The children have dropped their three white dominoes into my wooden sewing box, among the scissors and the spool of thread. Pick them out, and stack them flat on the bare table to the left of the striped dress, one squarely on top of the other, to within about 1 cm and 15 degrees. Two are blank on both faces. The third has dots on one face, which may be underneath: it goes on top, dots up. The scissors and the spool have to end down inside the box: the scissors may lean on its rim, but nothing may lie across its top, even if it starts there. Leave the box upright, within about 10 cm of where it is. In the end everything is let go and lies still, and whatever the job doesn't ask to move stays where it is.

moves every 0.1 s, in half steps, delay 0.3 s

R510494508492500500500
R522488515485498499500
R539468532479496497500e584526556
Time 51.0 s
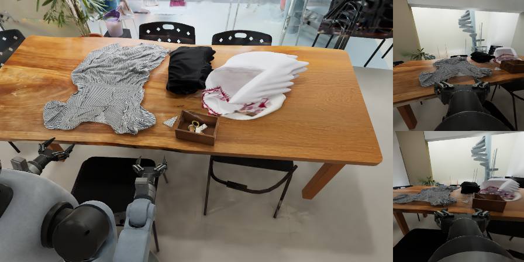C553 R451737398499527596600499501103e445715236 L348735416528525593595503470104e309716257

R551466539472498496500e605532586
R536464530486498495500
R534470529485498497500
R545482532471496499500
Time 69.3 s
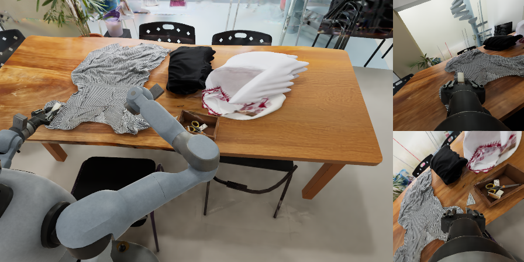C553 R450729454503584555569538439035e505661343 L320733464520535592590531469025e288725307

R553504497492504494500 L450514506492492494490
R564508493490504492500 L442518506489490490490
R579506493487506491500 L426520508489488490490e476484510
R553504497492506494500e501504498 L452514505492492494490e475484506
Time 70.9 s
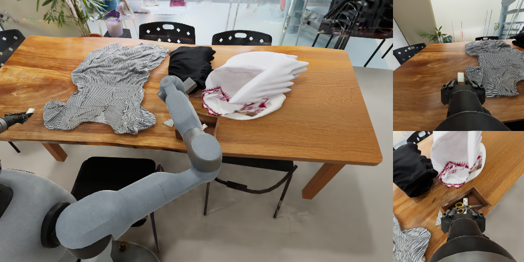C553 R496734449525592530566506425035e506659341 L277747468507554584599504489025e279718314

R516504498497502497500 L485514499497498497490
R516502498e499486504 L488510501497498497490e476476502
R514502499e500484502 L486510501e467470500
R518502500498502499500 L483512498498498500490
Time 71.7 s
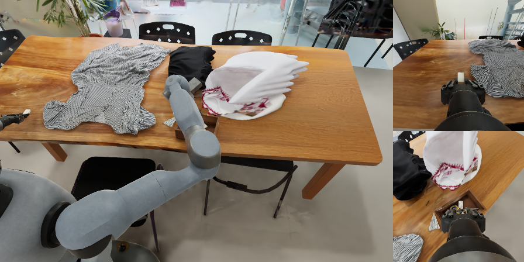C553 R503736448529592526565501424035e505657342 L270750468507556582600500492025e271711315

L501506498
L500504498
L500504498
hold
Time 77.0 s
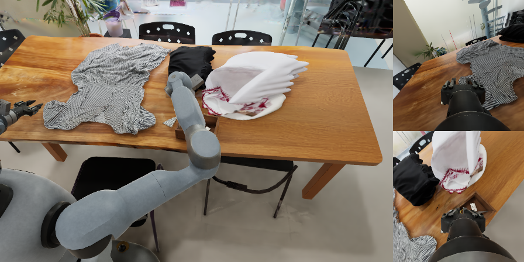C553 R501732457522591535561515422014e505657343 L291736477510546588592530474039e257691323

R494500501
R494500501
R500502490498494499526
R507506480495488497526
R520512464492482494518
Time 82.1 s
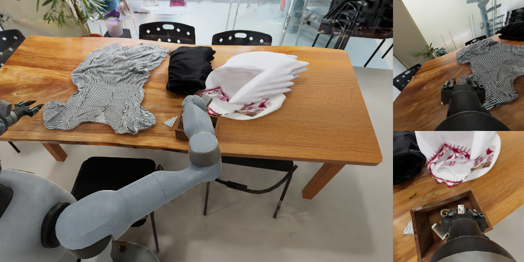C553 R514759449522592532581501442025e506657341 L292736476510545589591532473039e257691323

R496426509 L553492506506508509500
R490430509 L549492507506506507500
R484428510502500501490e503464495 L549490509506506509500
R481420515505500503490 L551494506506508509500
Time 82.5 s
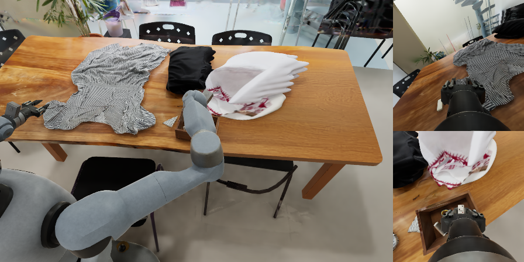C553 R515751449522592531581501442025e508653340 L301736477511542590587539471039e259693325

R465440519510502506490 L549492509506508507500
R445462526513502509490 L549492509506508507500
R430472527513502511490 L549492509506506509500
R429476532513502511490 L547494507506506509500
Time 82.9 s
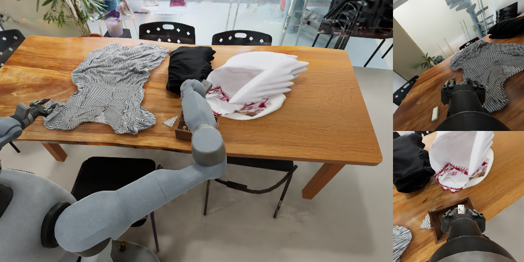C553 R512737450520592533581503441025e509648339 L311735478513539591583545468039e261696328

R429482532513502511490 L549492507506508509500e509504520
R425486531515502513490 L547492507506506509500
R449492520510500508490e498522500 L532492507505504505500
R449492519508500508490e497528503 L534496504505504505500
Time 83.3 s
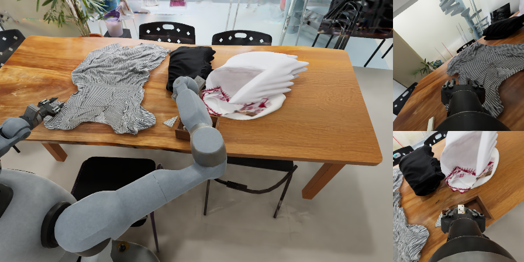C553 R499732456515590541578515440025e509648338 L321735480516536592579552466039e264699331

R438492525511504512490 L537492508506506507500
R425490531513502513490 L547494507506508507500
R447492521510500508490 L527494508503504505500
R451494520510502508490e495528505 L528498506503504505500
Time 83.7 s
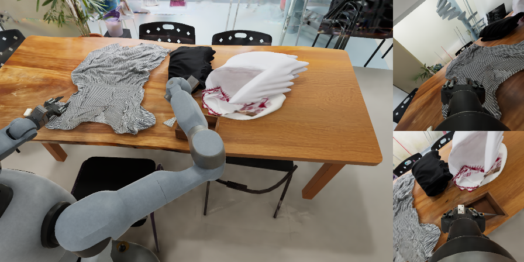C553 R489731460509587548576525439025e508652339 L329734481518533593574557466039e266700334

R439492527513504511490e492536508 L537494508506504509500
R422496527513502513490 L547496507506506509500
R447494519508500508490 L528496506503504505500
R449494520508500508490 L525496508503504505500
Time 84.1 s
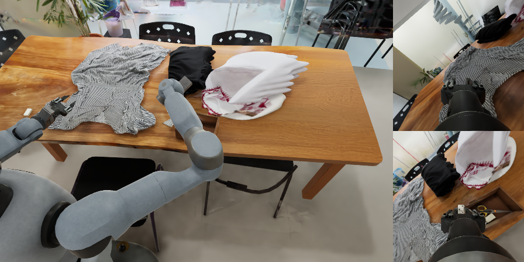C553 R478730465505583555572535440025e507655341 L337733482520531593570562465039e269702337

R441492529513504511490 L535496508506504507500
R425498529515502513490e482540512 L547498507506506507500
R448498517510500508490e487536507 L528498506503504505500e507496519
R448500517508502508490 L527496508504504507500e507494521
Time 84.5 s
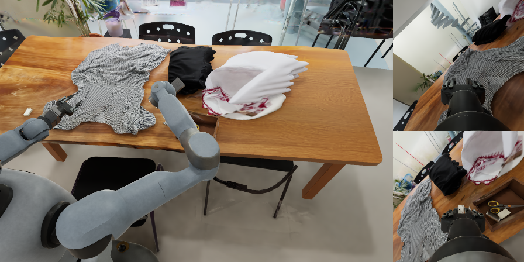C553 R466730470500579561568545442025e505660343 L345732482522528593566567464039e272703340

R441492529513504511490 L533494508504504509500
R423496531513502513490 L545496508506506509500
R453498518508502508490 L529496507503504505500
R451496520510502508490 L527496508503504505500
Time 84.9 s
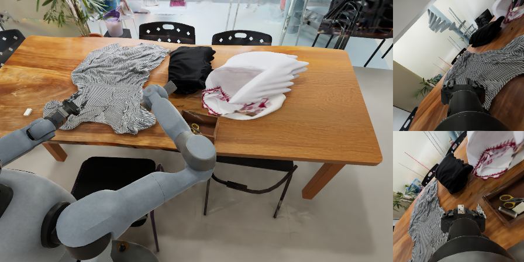C553 R455730475496574567563554444025e502666345 L352732483524526593561571464039e274704344

R443494528513504511490 L535494510506504507500
R424498527513502513490e467544518 L547498507506506509500
R453498520510502508490e478534510 L526498506504504507500
R453500520508502508490 L525496508503504505500
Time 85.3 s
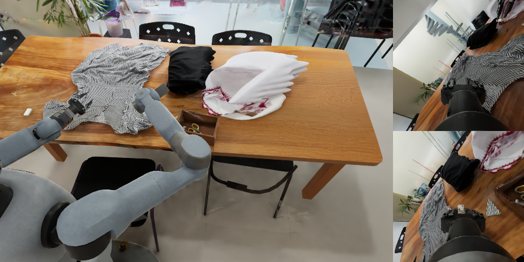C553 R444730479493568573558562448025e498670348 L360731484527524593556575465039e278705347

R445494528513504509490 L535496508504504507500
R427496528513502513490 L547496507506506509500
R453500518508502508490 L529496507503504505500
R458498521508502508490e469532509 L525498508503504505500
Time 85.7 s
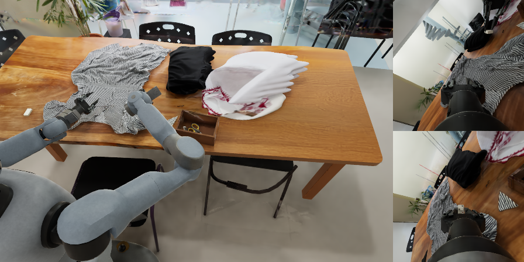C553 R433730484490561579553570452025e492676351 L368731485529522593551579465039e281706351

R445494530513504511490e458540512 L535496510506504509500
R428500528513504513490 L547496507506506509500
R455500517508502508490 L528496506503504505500
R460498520508502508490 L523496509503504505500
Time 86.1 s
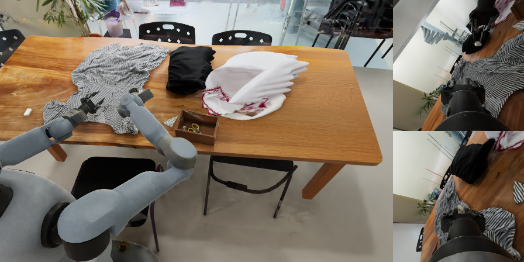C553 R422730489488554583547577457025e486682354 L375730486531520593545583466039e285706354

R457494525511504510490 L529498509504504507500
R445500519510502508490 L534496506504504507500
R461498518508504506490e461526507 L524496506503504505500
R473498517506504507490e468520506 L516498506e515508504
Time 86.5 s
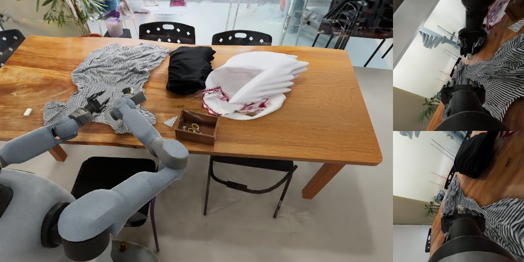C553 R411730493486547587540583462025e478687356 L383730487534519592540586468039e289707357

R477496514506502507490 L512498507503502503500e515508501
R482496511505502503490 L511500503
R483496508503502503490 L507504502501500504500
R483496508 L507502502
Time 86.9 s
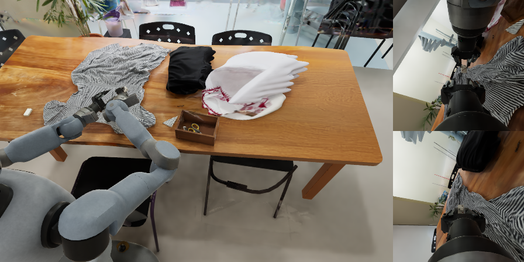C553 R403730496485541590536587466025e471692358 L389729488536518592536588469039e292707359

R486496510503500503490 L507498504
R486494510505500503490 L506498507500500502500
R485496508 L507498504
R491496504 L503498503500502502500
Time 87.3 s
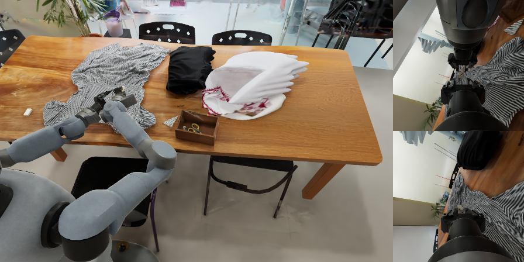C553 R400730498485539591534588468025e468693359 L391729488537517591535589469039e294708360

R497494503
R500494502 L495498505
R499494502 L495500505
R499494502 L495500503
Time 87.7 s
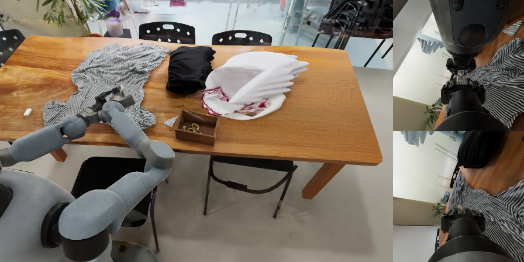C553 R397730498484538591533589469025e466694359 L393729488538517591534589469039e294708361

R499494502 L497498503
R499496502
hold
hold
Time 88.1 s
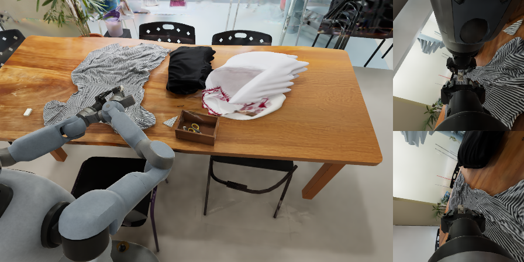C553 R397730498485538591533589469025e466694359 L392729488537518591533589469039e294707361

hold
L500504510502496501500
L501508520505494503500
L505510521505496503500
L503508522
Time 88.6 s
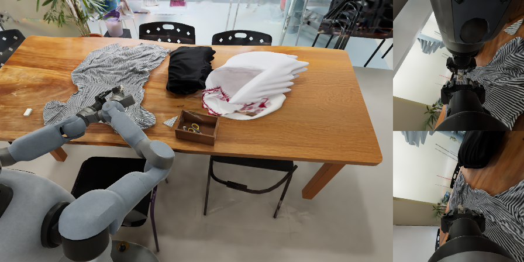C553 R397730499485537591533589469025e466693359 L392729489537517591533589470039e295707361

L502506518502496501500
L504504516
L505506513
L501502514
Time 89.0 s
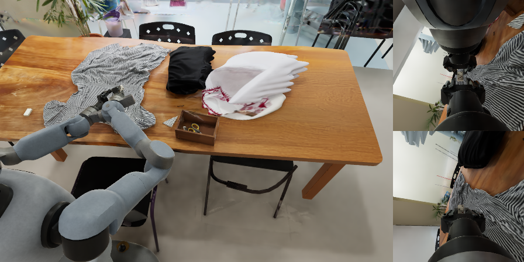C553 R397730499485537591533589469025e466693359 L392730493534515593533591473039e298708363

L503502514
L505500511e515508501
L505500505500500500474e512508497
L504502499500500500474
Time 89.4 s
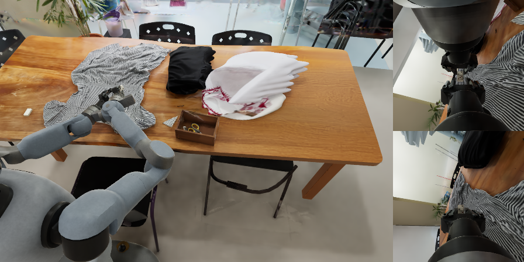C553 R397730499485537591533589469025e466693359 L393731496533515593533591474039e301708364

L505502497500500500481
L505502497500500500489
L505502497500500500489
L505502497500500500489
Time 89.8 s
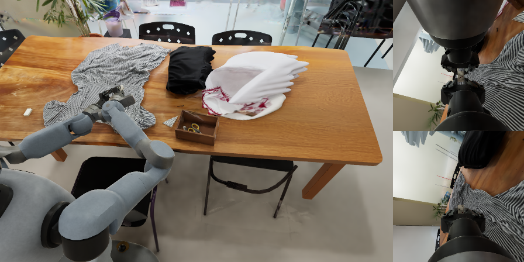C553 R398730499485537592533589469025e466693359 L393731497533515593532591474025e302709364

L505502497
L503502497
L503500497
L503500497
L503500497
L503500497
L503500497
L503500497
L503500497
L503500497
L503500497
L503500497
L503500497
R500498500500502502516 L503500497
R500498500500502502516 L503500497
R498498499500500502512 L506498499
R495500497 L504496499
R504494481500496498500 L490496484500500498490
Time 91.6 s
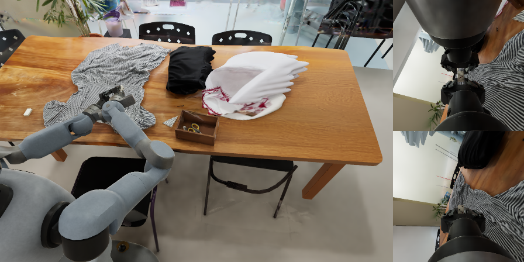C553 R398730499485537592533589469032e466693359 L393731497532515593532591474025e302709364

R512490464499494496500 L474494469499498496490
R532492463500490490461 L444498472494494491490
R546496468498486484461 L424502483491490488490
R551494473498486484473 L421500488493490487490e463512458
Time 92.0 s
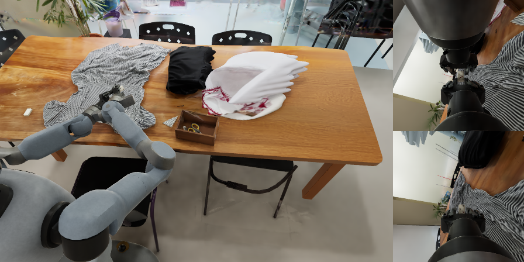C553 R398728496484537591533589470039e469693358 L393731494533515593533591474025e301710362

R550492478498484484493 L423502488493490487490e467512457
R551498480498482482500 L420504491490488486490
R556498484498484482500 L418502493490488486490
R556498484498484482500 L420502493491490488490
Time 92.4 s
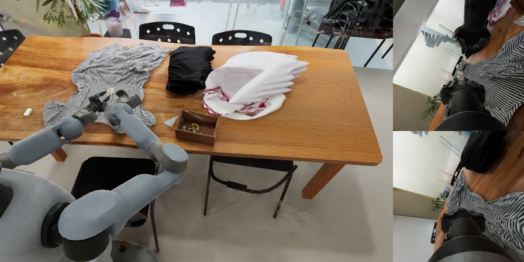C553 R405728490478541589545585472000e480689354 L380731490529517594542586471025e293711355

R554498485500482482500 L418504491491490488490
R556498484500484482500e537482475 L418502493492490485490
R556498484498484482500e533484476 L420502493492490485490
R554498485496484484500 L418502491491488488490
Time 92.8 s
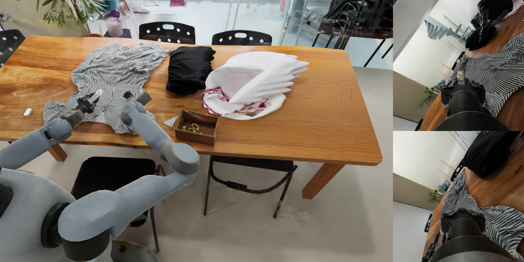C553 R414728485471546584559578478000e490684350 L365731488525521595553579469025e286712348

R558496486498484484500 L418500491491488488490
R558498486500484482500 L418502491491490488490
R560500485498484482500 L418504491491490488490e477496464
R558498486498484482500 L418502493490488486490e479496466
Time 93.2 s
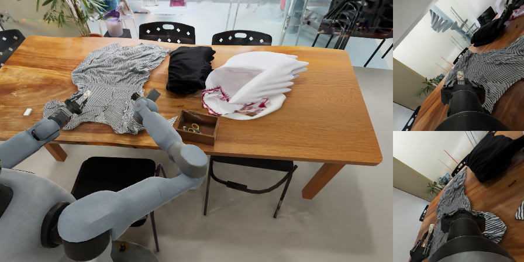C553 R423728481465551579570570486000e497679345 L350732485520524595563571468025e280711341

R561498487500486482500 L420502491490488486490
R558500486498484482500 L416502492493490487490
R558500484498484482500 L418502491491490488490
R561496487498486482500 L418504491491488488490
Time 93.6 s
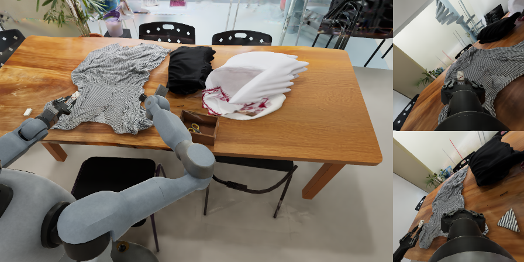C553 R433729477462557573580560495000e502673342 L336733483517529594572561468025e275709335

R558500486498484482500 L418500493493488487490
R559498488498484482500 L418506491490490486490
R562500485498486482500 L416506492490490486490
R560500485498484484500 L414506492491488488490
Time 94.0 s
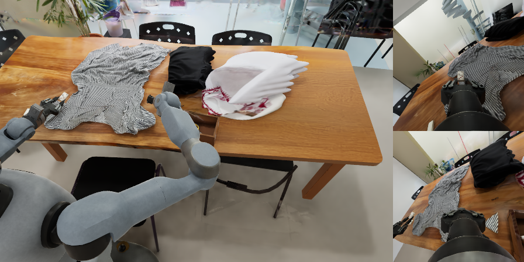C553 R442729473460563566587549506000e505668340 L321733481513534593580551470025e270707329

R560500483498484482500e512450497 L417510489491488488490
R562500485498486482500e510444500 L417512489491488488490
R561496487498484482500 L415516490491488488490e475472483
R562500485498484482500 L415516490491488488490e474470486
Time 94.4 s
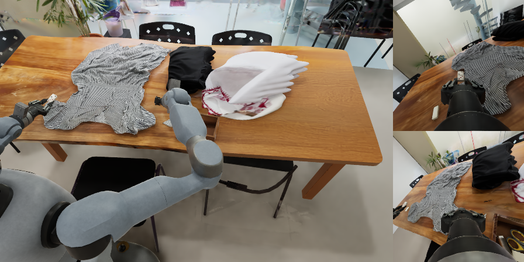C553 R451730469460570559591538517000e507662338 L306734479511538592587540473025e266704324

R560502485498486482500 L413516490491488488490
R560502483498486482500e502452501 L417518489490490486490
R558500484498484482500e499448504 L417520489490490486490
R560500485500484482500 L415522490491488488490
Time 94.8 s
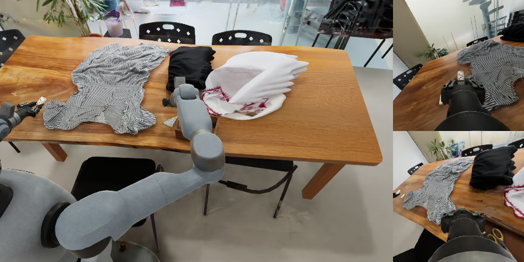C553 R461730465461576553592527529000e508654339 L292738476508544590593529477025e262700321

R556500486500484482500 L417524489491488488490
R555502482498484482500 L419526489491488488490
R556502484498484484500e492458508 L417528489491488488490e485476499
R554504485498484484500e490456509 L419530487488488486490e484474502
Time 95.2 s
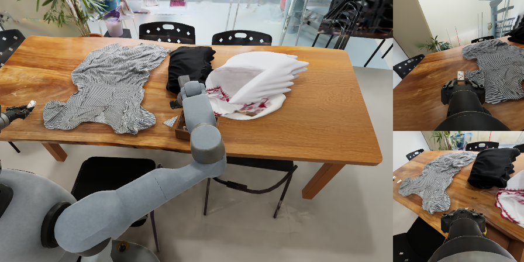C553 R471731461465581546590516541000e508646339 L278742474508549587597517481025e260697318

R558502484497484480500 L417530487489488488490
R565504480497480478500 L427528489491488490490
R565506478499478478500 L437520493494490491490
R550504484499486486500 L458506498496494493490
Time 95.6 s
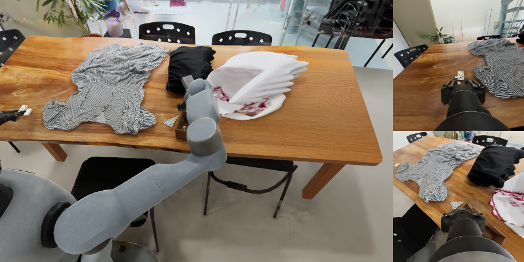C553 R481733457469586540585506552000e507639340 L264748471507554584599506488025e258695318

R540504486499488488500 L473498500e489480505
R542504488499488486500 L486492503e488478503
R538504487499490488500e493480504 L488494503
R531502491500492490500e493482504 L490494502
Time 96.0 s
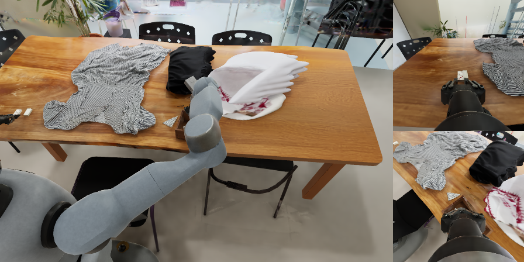C553 R490734453476591534577496564000e506636341 L256753469507557582600499492025e258694318

R527502491500492492500 L488492503
R519500495499494494500 L488492503
R521500495499496494500 L492494502
R519500495501496496500 L497496503e490482502
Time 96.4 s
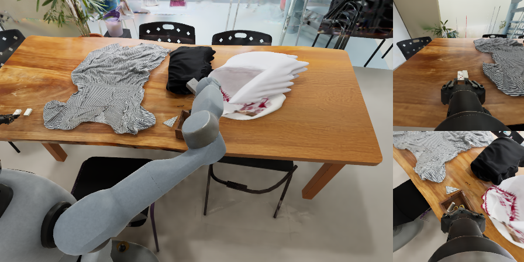C553 R496736450481593532571491570000e505633342 L255753469507558581600499492025e257692319

R521502493501496496500 Le490480502
R521502493499496494500
R514500497
R508496500
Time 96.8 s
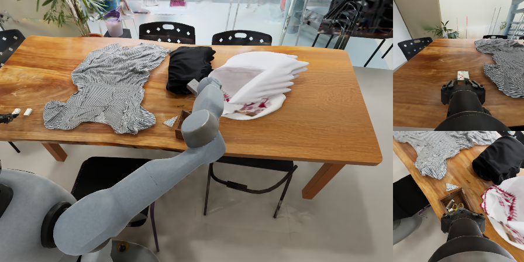C553 R499736449483594531568489573000e505632342 L254752470506557582600499493025e256690319

R506498501
R506498501
R506498501
R506498501
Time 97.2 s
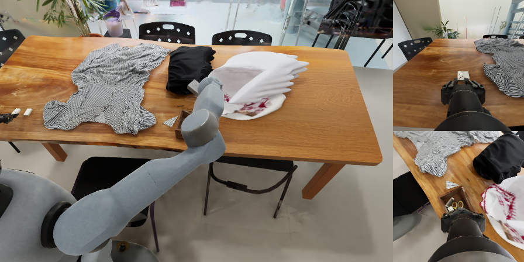C553 R501737448484594529566488574000e505632342 L254752470506557582600500493025e255690319

R504500499
hold
hold
hold
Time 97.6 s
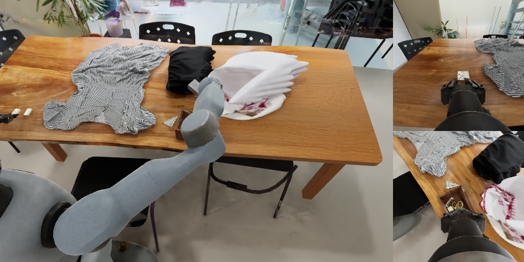C553 R501737448484594530567488574000e505632342 L254752470506557582600500493025e255689319

hold
R499516502 L494502508
R496530507 L488506517500500502490
R491554513 L480512528
R488564519 L475518535499500502490
R492548510 L479512524
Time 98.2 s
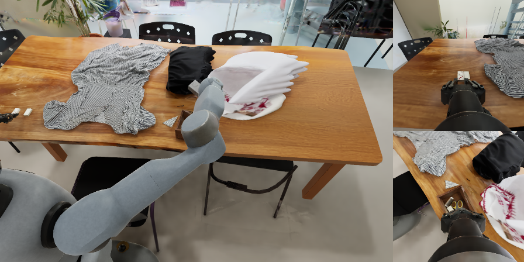C553 R501739448484594530567488574000e504633342 L253752471506557582600500493025e256689321

R493544514 L479512524
R491552523 L480520529499500502490
R490554517 L481526525
R497540513 L487526515
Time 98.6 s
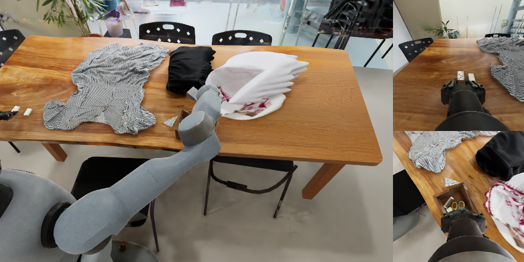C553 R500749451484594529566488574000e502639347 L249754477505557582600502493025e258692327

R499520513 L493524504
R496514507e499520502 L498518500
R494504508e500514500 L502510500500500500516
R489502507 L504506499500500500516
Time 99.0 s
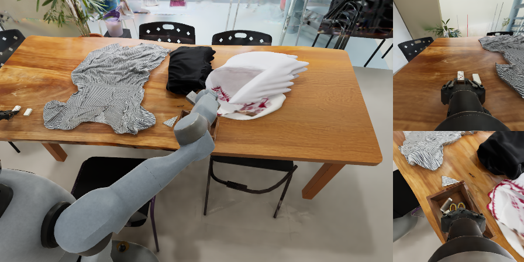C553 R498758454484594529566488574000e499645351 L246759481504558581600503493025e261694333

R484500510 L504506499498500500512
R475500514 L505506497
R473500515 L505508497
R477500514 L505506497
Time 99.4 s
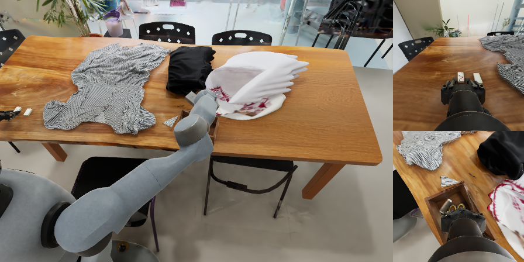C553 R497760455484594530567488574000e498648352 L246759481504557582600503493037e262694333

R486500510 L503506497
R487498507 L501506498
R487498507 L501506498
R482500511 L501506498
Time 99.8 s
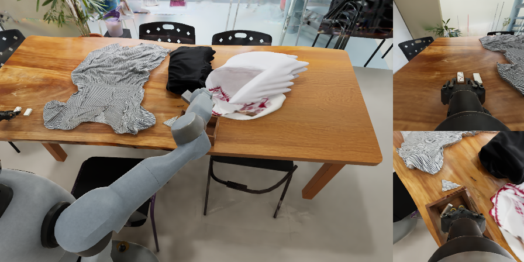C553 R493760457484594530566488574000e496648354 L246759481504558582600503493039e262694333

R484500510 L501506498
R487500507 L501506498
R489498507 L501504498
R489498507 L501504498
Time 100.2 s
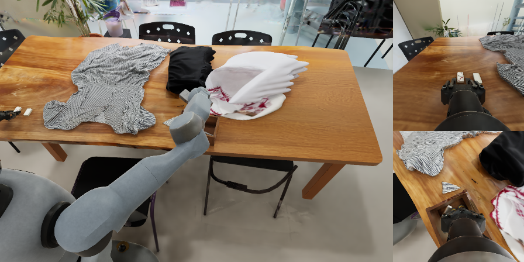C553 R490760458484594530566488574000e495648355 L246759481504558582600503493039e262694333

R493500504 L501504498
L501504498
L501504498
L502504500
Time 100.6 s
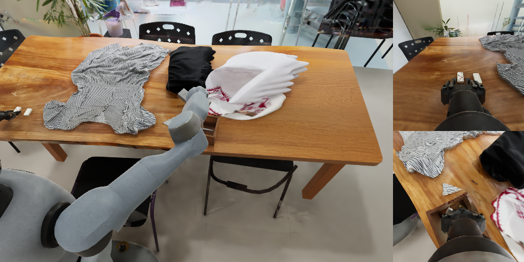C553 R489759459484594530566488574000e494648356 L246759481504558582600503493039e262694333

L502504500
L501504498e496492501
L500504498e496492501
L500504498
L500504498
L500504498
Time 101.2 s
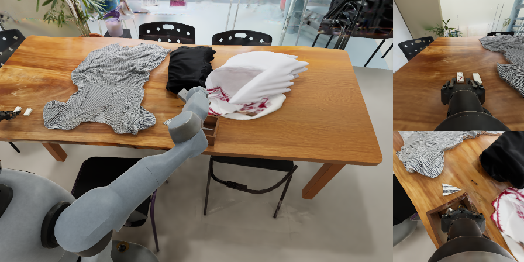C553 R489760459484594530567488574000e494648356 L246760481504558582600503493039e261694333

L500504498
L500504498
R505486495 L500504498
R508472490 L500504498
R517458477495490497500 L500504498
R521458466490480492500 L500504498
R523470468485476489533 L500504498
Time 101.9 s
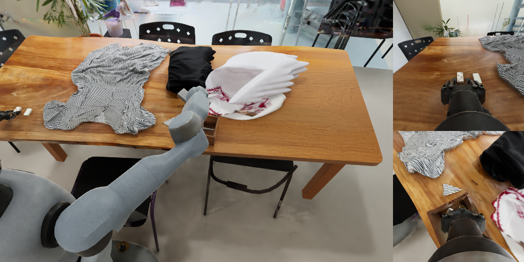C553 R489758459484594530567488573000e495647355 L246760481504558582600503493039e261694333

R522486470481472488533 L500504498
R523494474480470486526 L500504498
R527494475482472484508 L500504498
R526498471482472484500 L500504498
